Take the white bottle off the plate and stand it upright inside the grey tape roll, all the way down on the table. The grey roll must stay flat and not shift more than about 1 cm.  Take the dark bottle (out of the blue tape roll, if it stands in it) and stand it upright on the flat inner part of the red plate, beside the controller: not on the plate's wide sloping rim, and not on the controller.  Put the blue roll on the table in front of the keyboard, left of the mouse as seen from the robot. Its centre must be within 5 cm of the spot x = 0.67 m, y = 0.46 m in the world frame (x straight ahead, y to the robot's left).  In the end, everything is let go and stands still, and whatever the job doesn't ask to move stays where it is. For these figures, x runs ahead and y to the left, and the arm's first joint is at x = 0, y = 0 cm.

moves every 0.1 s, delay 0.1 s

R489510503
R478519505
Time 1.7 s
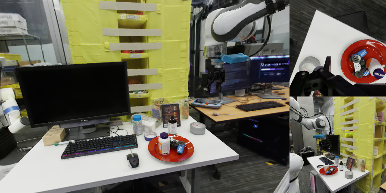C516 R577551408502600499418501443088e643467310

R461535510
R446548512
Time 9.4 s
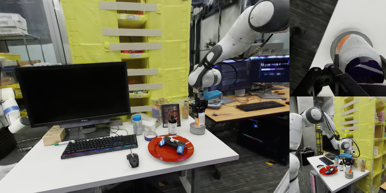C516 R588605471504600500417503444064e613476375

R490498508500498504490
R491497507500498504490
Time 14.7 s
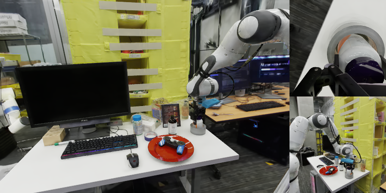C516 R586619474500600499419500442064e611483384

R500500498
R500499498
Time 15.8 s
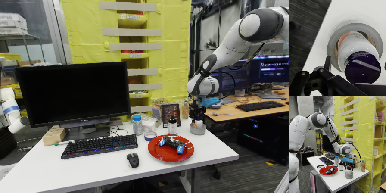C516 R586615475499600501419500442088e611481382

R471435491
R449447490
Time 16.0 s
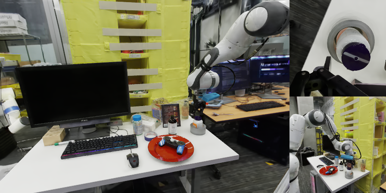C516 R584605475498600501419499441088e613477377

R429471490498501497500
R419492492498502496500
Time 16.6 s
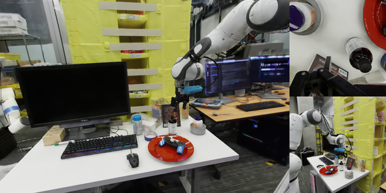C516 R551593468495600501420496440088e606477373

R474512512499503494500
R489510513499503494500
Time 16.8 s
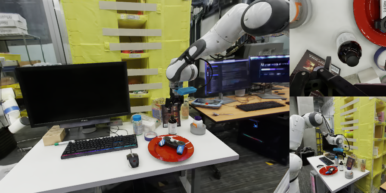C516 R543594468495600500420496440088e603479375

R499508512499502494500
R502506511500502494500
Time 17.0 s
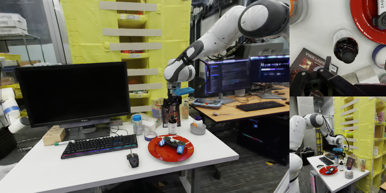C516 R541595468495600500420496441088e602480376

R503506509500502494500
R504506508500502494500
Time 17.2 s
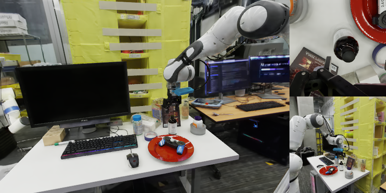C516 R541595469496600500419497441088e601480376

R502506508500502496500
R500504507
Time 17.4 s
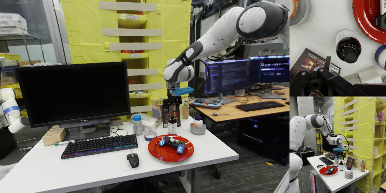C516 R542595469498600500419498442088e601481377

R499502504
hold
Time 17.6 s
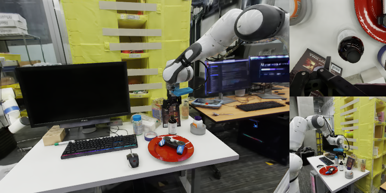C516 R542597471500600500418499442088e600482378

hold
R500498499
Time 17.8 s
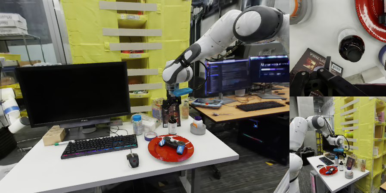C516 R541597471500600500418500442088e600483379

R501498498
R502499498
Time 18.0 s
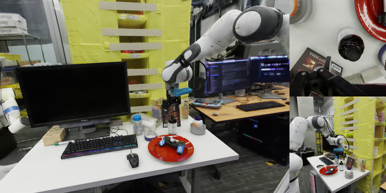C516 R541597471500600500418500442088e599483379

R502499498
R502499498
R501499498
R501499498
R501499498
R500509500
R498519503
R498533503
R497545505
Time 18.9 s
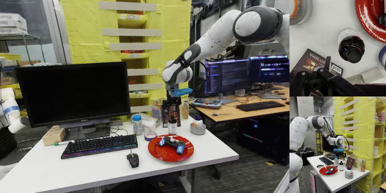C516 R542598471501600499418500443088e599483379

R496550506
R496550507
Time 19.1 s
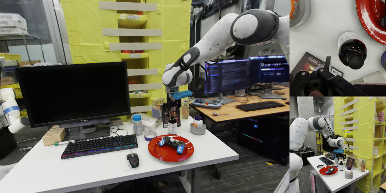C516 R542603470501600498418500443088e598485381

R496539506
R497529505
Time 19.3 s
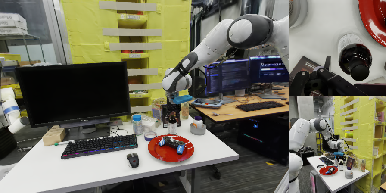C516 R542610470501600498418500443088e597488383

R496517505502499502488
R496509505502499502488
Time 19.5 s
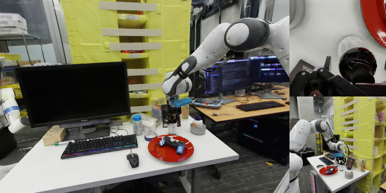C516 R542614470502600498418500443088e596489384

R496505505502499502460
R496503505502499502460
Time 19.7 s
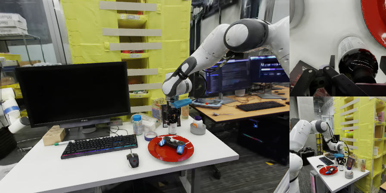C516 R542615470502600498418500443075e596490385

R496503505502499502460
R496503505502499502460
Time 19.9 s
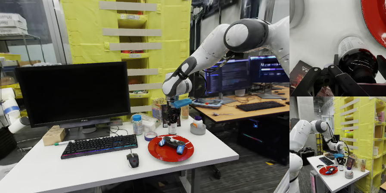C516 R542615470501600498418500443062e596490385

R497492504502499501460
R498480502501499501460
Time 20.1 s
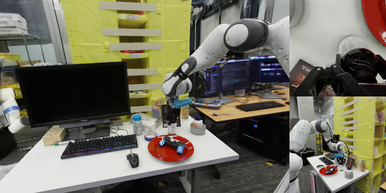C516 R542615471501600499418500443059e596490385

R497457497501499501460
R496435492
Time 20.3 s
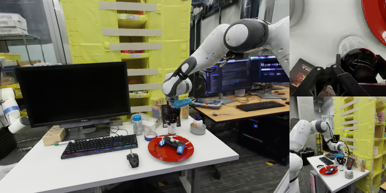C516 R541614471501600499418500443059e596489384

R490424472
R485422452
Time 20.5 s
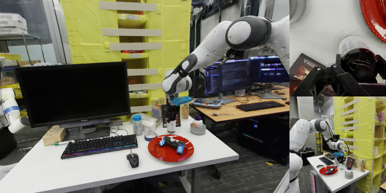C516 R540608472500600501418500442059e597487382

R479445431
R476469416
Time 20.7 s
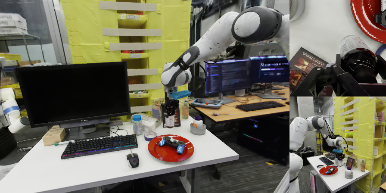C516 R537598467499600501419500441059e598482377

R477493410498502498490
R479508412
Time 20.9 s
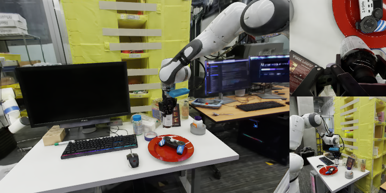C516 R531594455499600500419499441059e599478371

R480512420
R481512427
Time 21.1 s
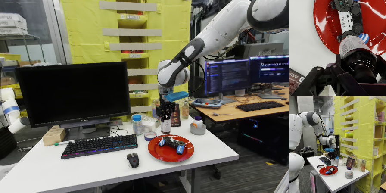C516 R526597442500600498419499441059e599476366

R486506443
R490500456502502501490
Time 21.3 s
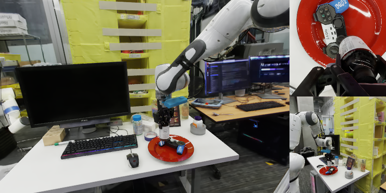C516 R522601431501600498419499441059e598475364

R497493475502502501490
R502489489502502501490
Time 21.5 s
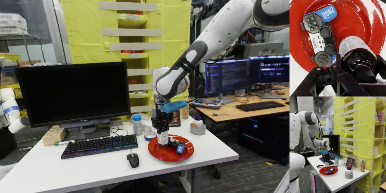C516 R520604424501600498420499441059e597474362

R504487497502502501490
R504486500502502501490
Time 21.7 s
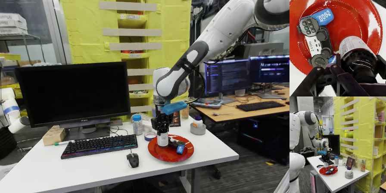C516 R520604422501600498420499441059e597474361

R503487500502502500490
R503487500502502500490
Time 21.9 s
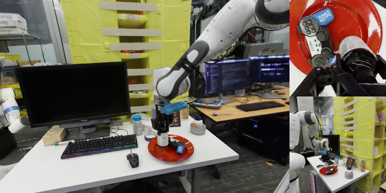C516 R520604422500600498419499441059e597474361

R503488500
R503492499
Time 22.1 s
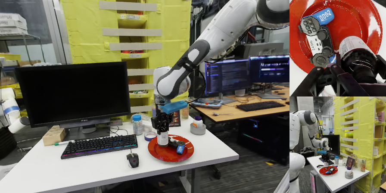C516 R520602422500600499419500441059e598473360

R503496499
R502499499
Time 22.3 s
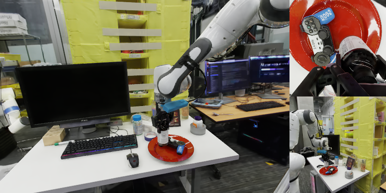C516 R520600422500600500419500442059e599473359

hold
hold
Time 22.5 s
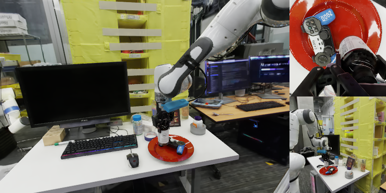C516 R521600422500600500418500442059e600472359

hold
hold
